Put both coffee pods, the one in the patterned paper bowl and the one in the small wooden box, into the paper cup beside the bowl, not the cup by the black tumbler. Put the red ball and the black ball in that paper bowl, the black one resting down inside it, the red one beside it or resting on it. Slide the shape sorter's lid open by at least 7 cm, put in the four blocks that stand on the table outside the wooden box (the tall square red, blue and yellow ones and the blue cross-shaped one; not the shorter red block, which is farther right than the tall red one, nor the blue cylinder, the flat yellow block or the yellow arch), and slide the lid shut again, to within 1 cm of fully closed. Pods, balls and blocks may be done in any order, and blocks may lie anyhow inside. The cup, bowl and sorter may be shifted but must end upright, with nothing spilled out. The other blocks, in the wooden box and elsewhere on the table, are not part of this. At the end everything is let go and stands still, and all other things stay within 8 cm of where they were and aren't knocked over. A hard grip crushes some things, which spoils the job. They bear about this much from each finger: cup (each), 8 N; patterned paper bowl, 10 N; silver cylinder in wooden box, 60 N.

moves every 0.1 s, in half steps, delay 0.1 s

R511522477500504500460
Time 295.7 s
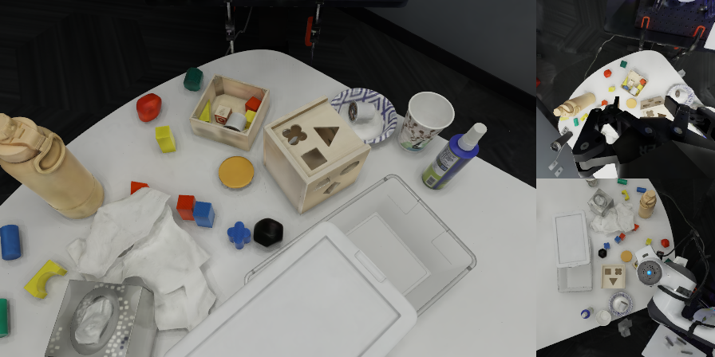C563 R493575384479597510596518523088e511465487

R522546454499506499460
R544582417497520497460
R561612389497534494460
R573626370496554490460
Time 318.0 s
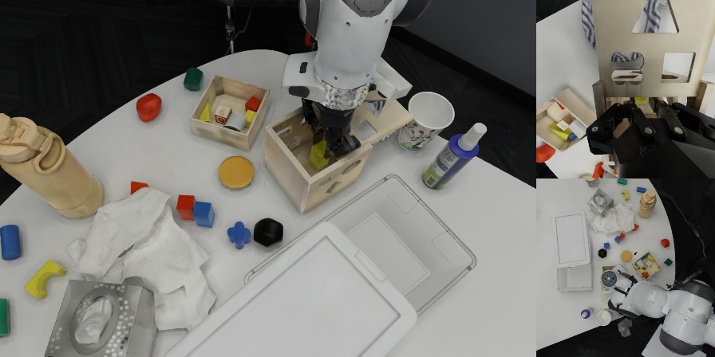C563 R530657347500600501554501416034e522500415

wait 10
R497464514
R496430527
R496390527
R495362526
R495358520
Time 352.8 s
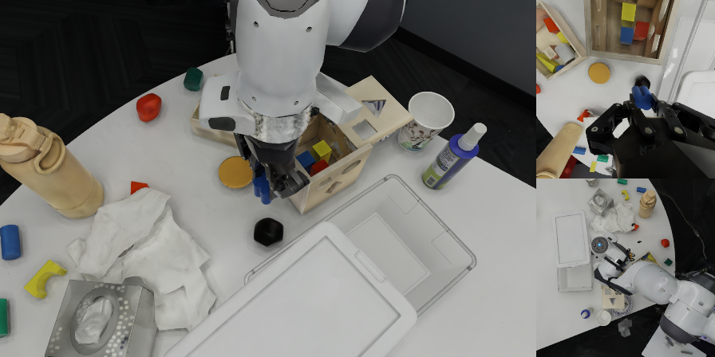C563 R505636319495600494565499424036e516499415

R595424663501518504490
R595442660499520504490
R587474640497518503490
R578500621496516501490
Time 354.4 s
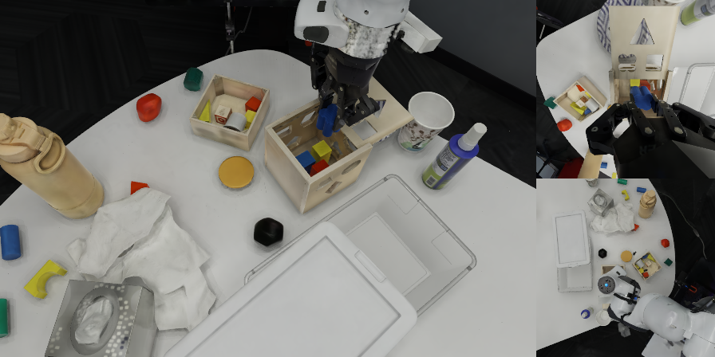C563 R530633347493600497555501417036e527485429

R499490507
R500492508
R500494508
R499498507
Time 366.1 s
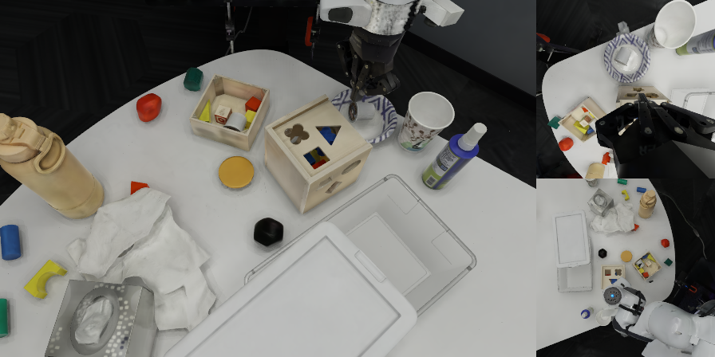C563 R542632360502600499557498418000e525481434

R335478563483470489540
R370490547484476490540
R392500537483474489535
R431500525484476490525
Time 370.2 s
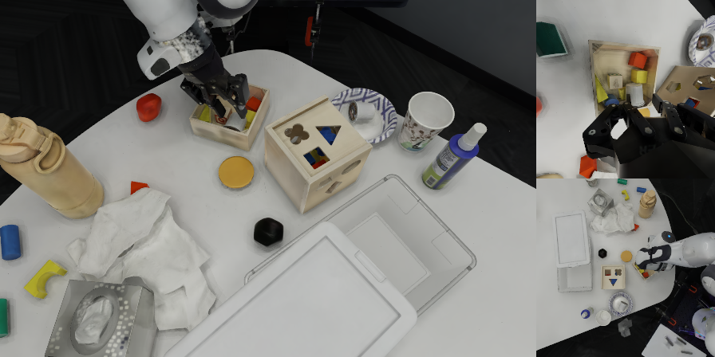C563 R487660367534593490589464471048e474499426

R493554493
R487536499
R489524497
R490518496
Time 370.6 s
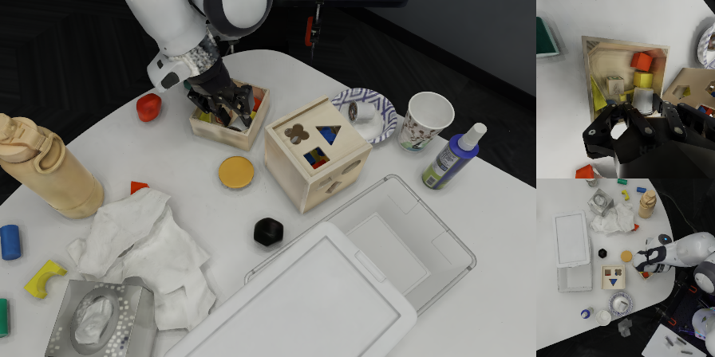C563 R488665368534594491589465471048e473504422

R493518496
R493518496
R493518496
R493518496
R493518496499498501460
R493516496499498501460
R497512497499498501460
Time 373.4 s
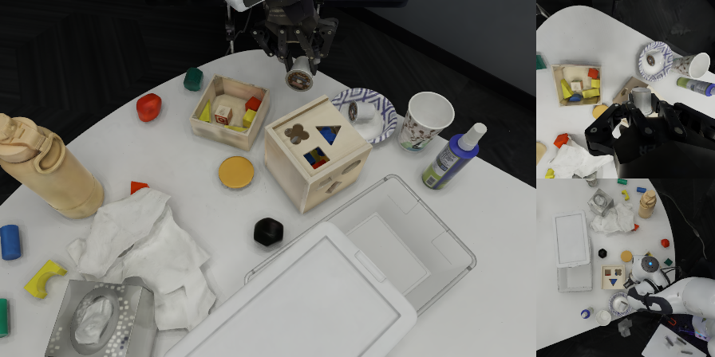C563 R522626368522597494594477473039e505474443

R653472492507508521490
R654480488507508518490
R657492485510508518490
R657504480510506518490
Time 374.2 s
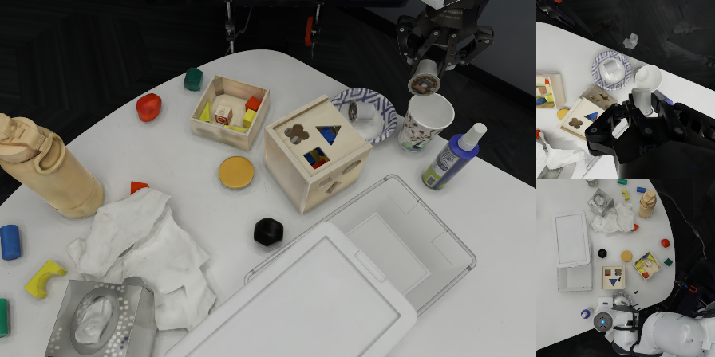C563 R574624363506600498596494473039e525479436

R568578488507506510490
R531578497506506508490
R499550504504506507490
R483520509503506506490
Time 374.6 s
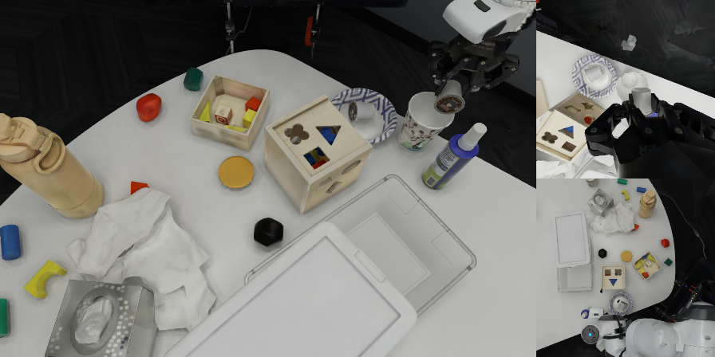C563 R586636362502600500596498472039e533488428

R485496507500506503490
R490484504
R494482506
R496482507
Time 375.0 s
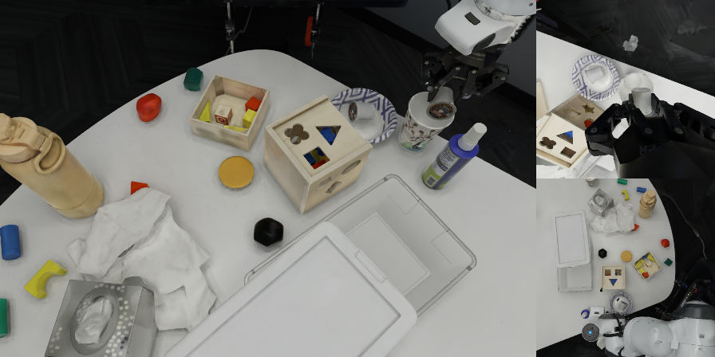C563 R584639362501600501596499472039e534491426

R494482509
R494482509
R494482509
R494484509
R494488511
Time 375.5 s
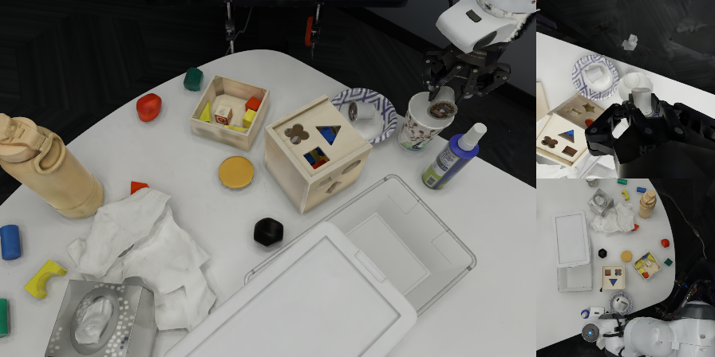C563 R584638361501600501595499470039e534490426

R494494511
R496498510
R497500506
R500502503
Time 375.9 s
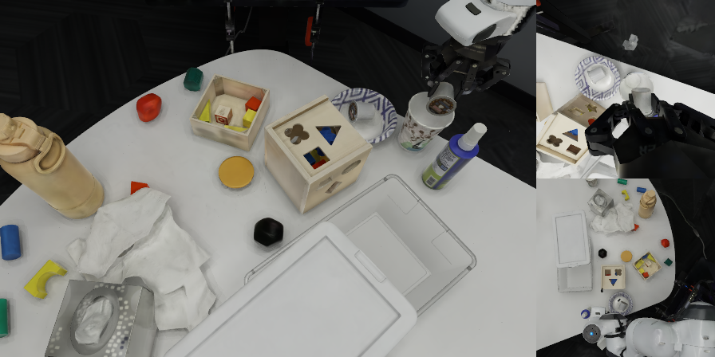C563 R583637363501600500595499469039e533489427

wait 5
R501500496
R506528494
R508556494
R508580491
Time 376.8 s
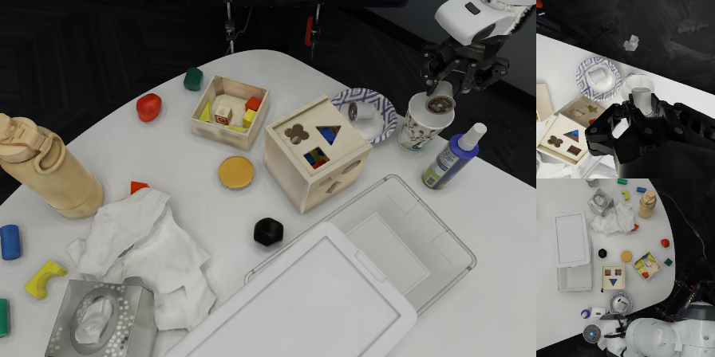C563 R583637364500600501595500470039e534489427

R511598486497498500490
R511588480
R511574480
R508546486
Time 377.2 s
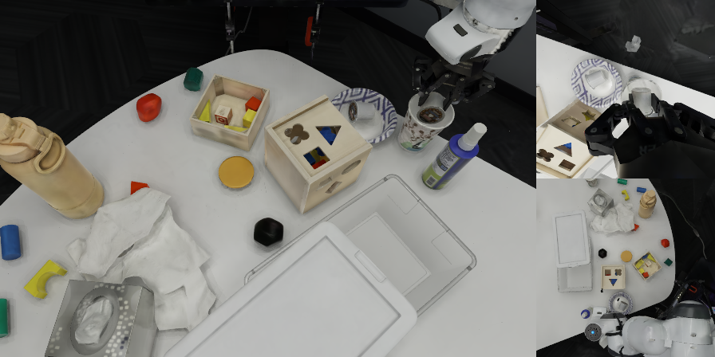C563 R583648365499600502596501470039e536494423

R504526490
R503514489
R503510489
R503510489
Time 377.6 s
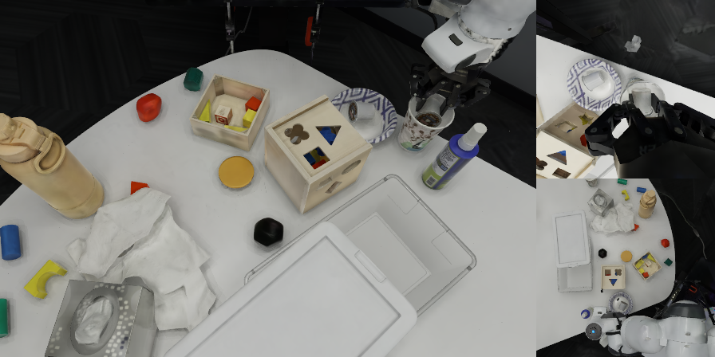C563 R583651365499600502596501471039e537497421

R503510489
R503510489
R503510489
R501510493497500500514
R501510496499500499506
R503508497500500500506
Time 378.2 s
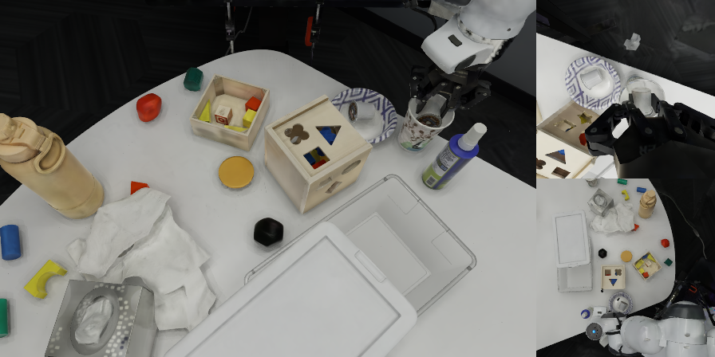C563 R583651364500600501596500471043e538497421

R503504497
hold
hold
hold
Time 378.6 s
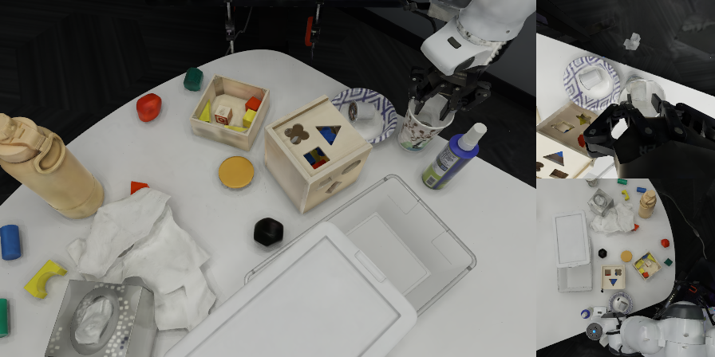C563 R584652364500600500596500471045e538498421

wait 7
R492466511
R485434521
R486400520
R488376521
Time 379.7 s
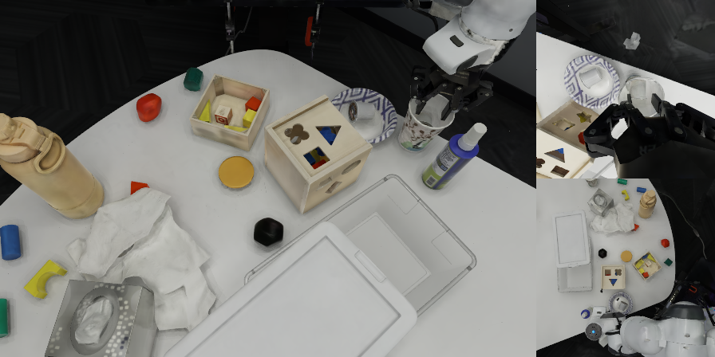C563 R584649363499600500596501471045e537496422

R462366525503510500500
R435364529503520500500
R401372535506542503500
R382378541507560507500
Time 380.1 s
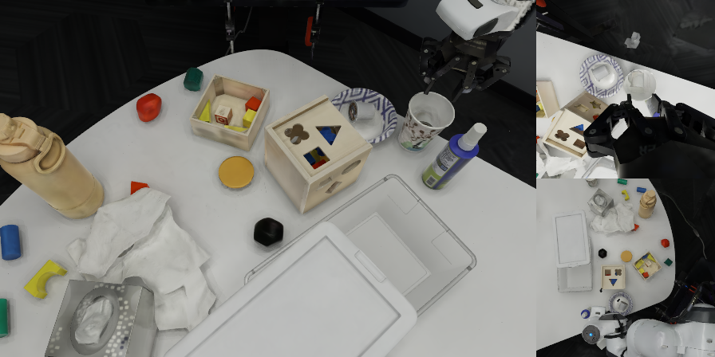C563 R580633362498600500594502465045e533486430

R396424547509570508509
R416466549509574508509
R427530560511574506506
R430580566511576506500
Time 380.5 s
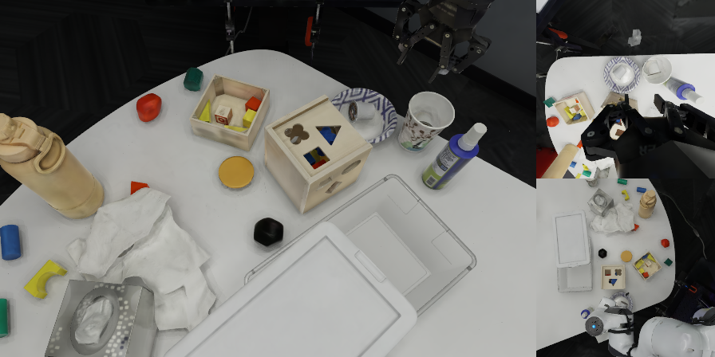C563 R565622365493600504576508436054e527479438

R443628564514586505500
R461662557514594505500
R489666534513590501500
R506660511511580500500
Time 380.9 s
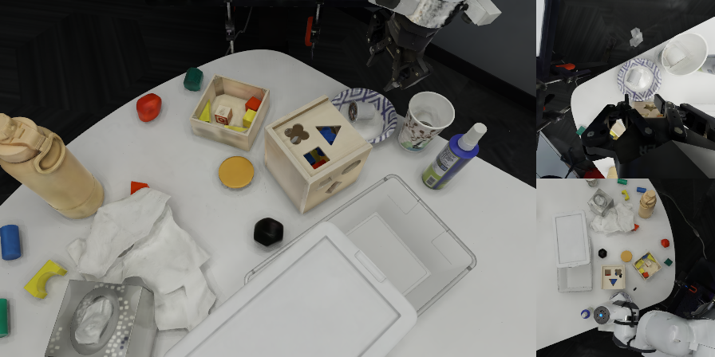C563 R555638374492599515542517411054e529483432

R516620496507556498500
R515586490504536499500
R513542490500520497500
R508512494497512497500
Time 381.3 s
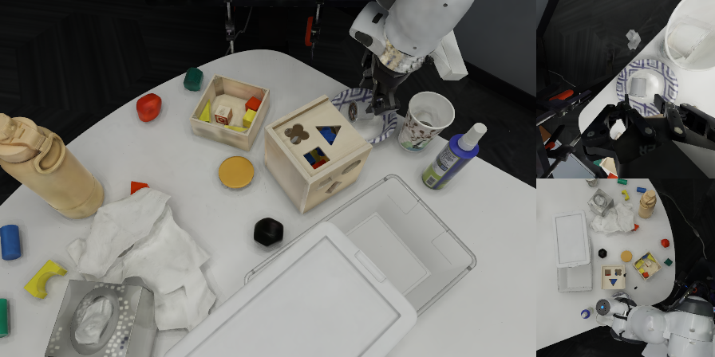C563 R555657376495597522516523404054e533495421

R507498496497508497500
R506494497497506497500
R506494500497504497500
R506494500
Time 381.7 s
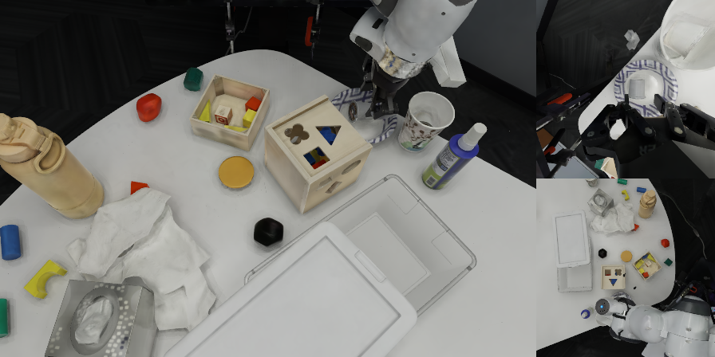C563 R556658375496597522513522403054e533497420

R504494501
R503494500
R500494503
R497494503
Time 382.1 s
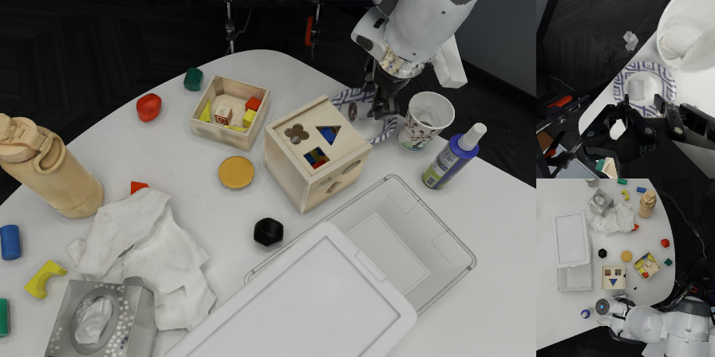C563 R557658375497598521511522403054e534497420

R497494506
R497496506
R497496506
R497498503
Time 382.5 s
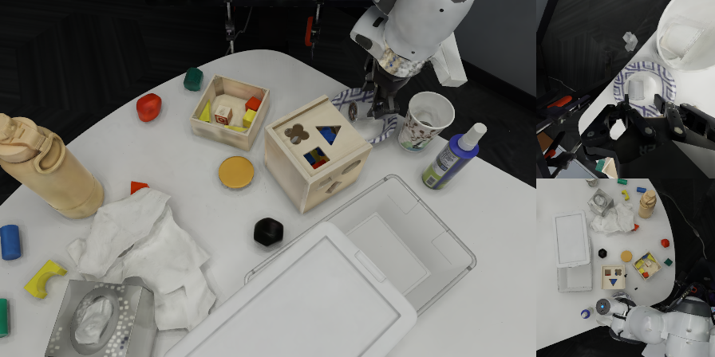C563 R557657375497598521511521403054e534496421

hold
hold
hold
hold
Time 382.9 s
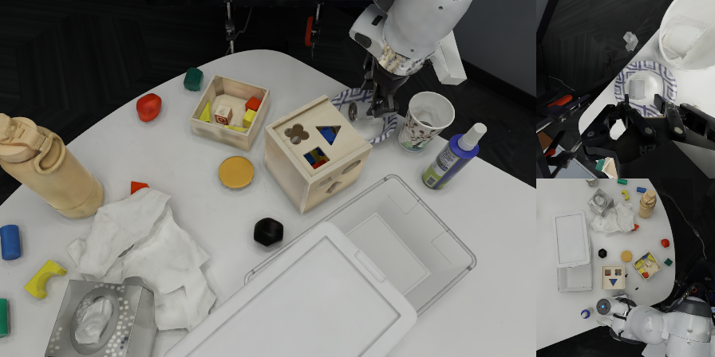C563 R556657376497598521512521403054e534496421

R503530500
R506558500
R504584507
R504604513
R504594507
R507576501
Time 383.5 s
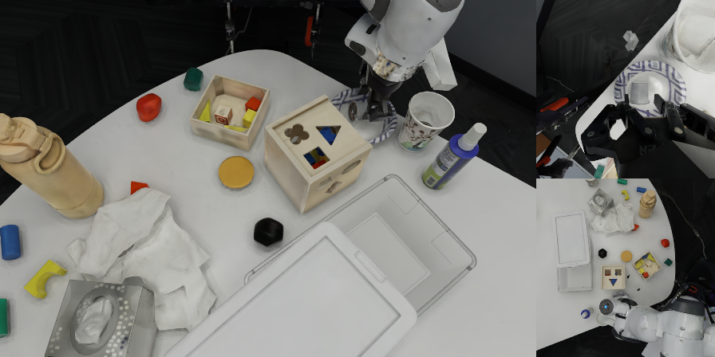C563 R556665378497598521512521403054e535500418

R507548496
R506526494
R507516493
R508512491
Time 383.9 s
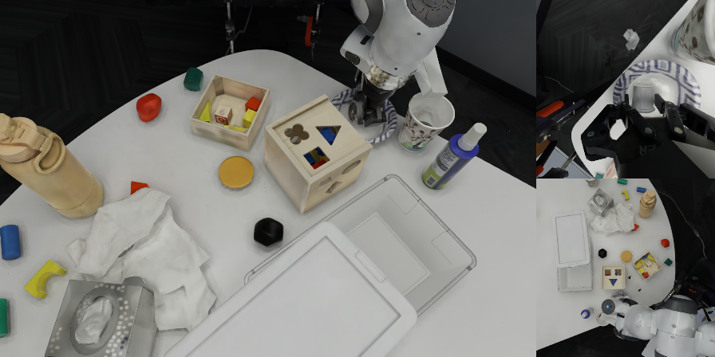C563 R555671380497598521512521403054e536505415

R507512493
R507512493
R507512493
R507512493
R507512493501502499460
R506512497501502499460
R504510499501500499460
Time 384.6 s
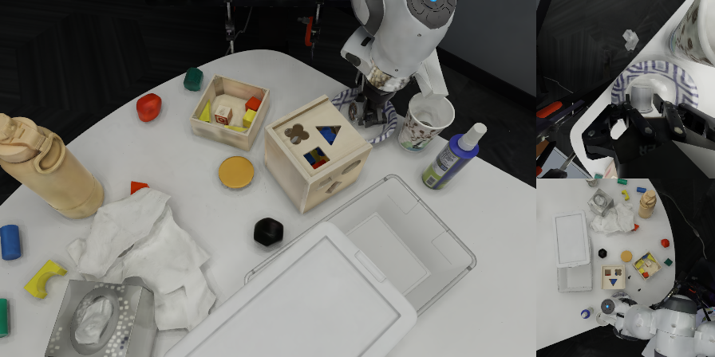C563 R556671379497598521511521403046e536506415

R504508501501500499460
R504508501501500499460
R504508501501500499460
R504508501
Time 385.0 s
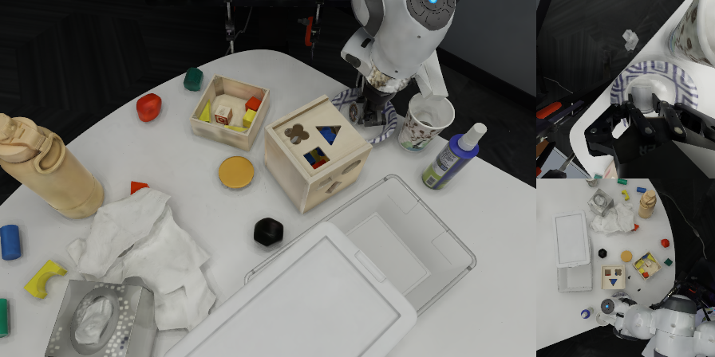C563 R556671378497598521512521403041e536505415

R504508501
R504508501
R504508501
R500468503
R494430506
R496384496
R497342489
R498302482497500500490
R498278476494502500490
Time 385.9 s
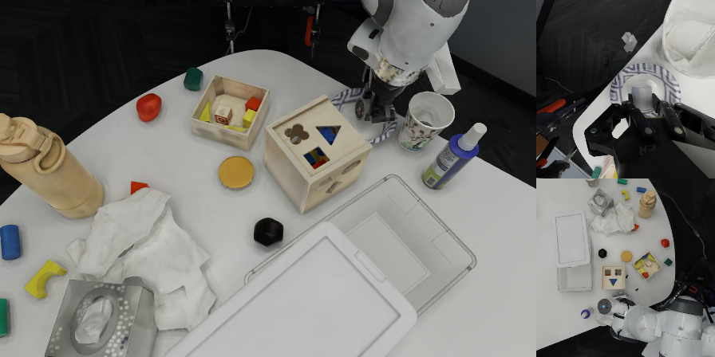C563 R558661374498598520512520403041e535499419

R501274476489502500490
R504282479484502502490
R510292487482502502490
R513300496480504503490
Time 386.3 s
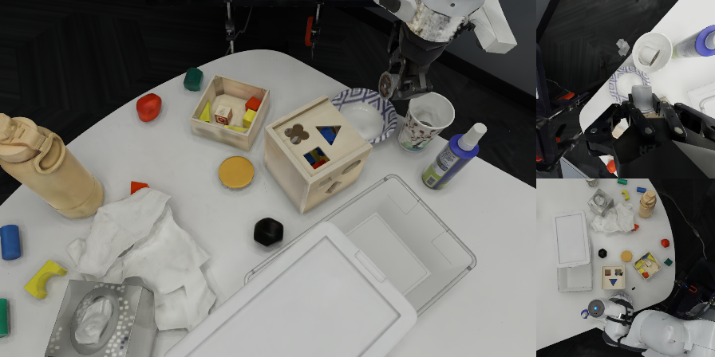C563 R562631365501599513513513402041e530483433

R520308500482504504490
R523312500482504507490
R530342504486504509490
R537370502490504507490
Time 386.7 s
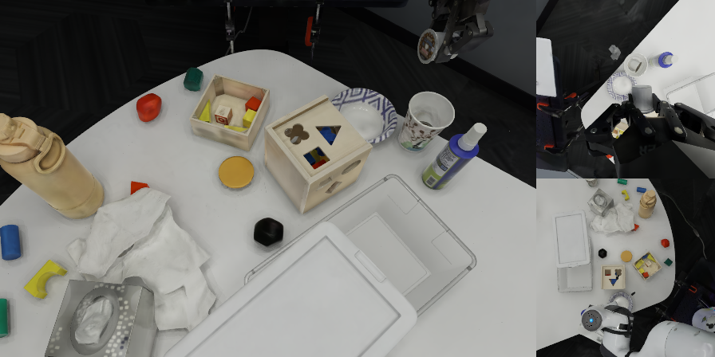C563 R570604361503600504513504401041e526473448

R545436502494504509490
R550490501497504509490
R544578504499504510490
R540646505499504510490
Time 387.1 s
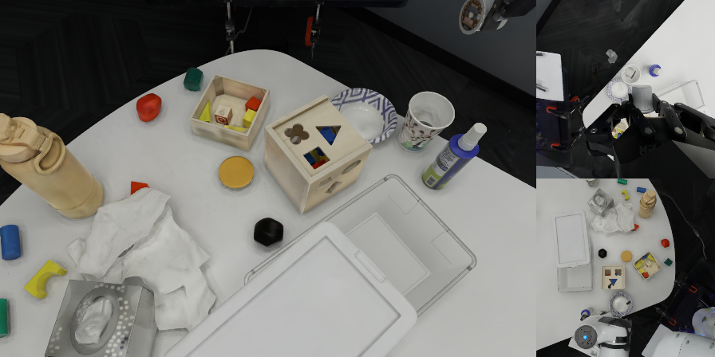C563 R580593361504600501513501401041e526472452

R527688498497504509490
R514706494499504507490
R501686493497504506490
R497658489496504504490
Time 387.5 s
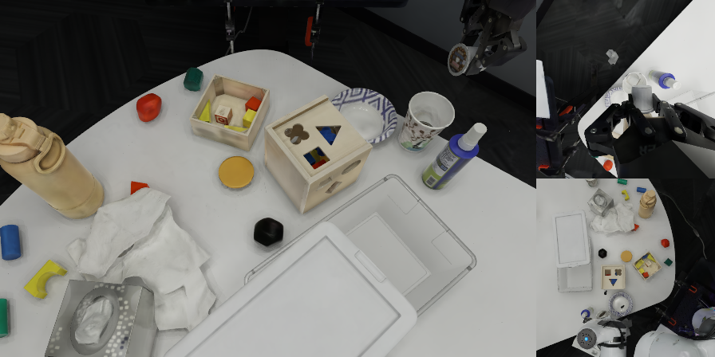C563 R585620363502600503513502401041e534480440

R496608484494504506490
R497570483494502506490
R493526487494502506490
R490496493493502504490
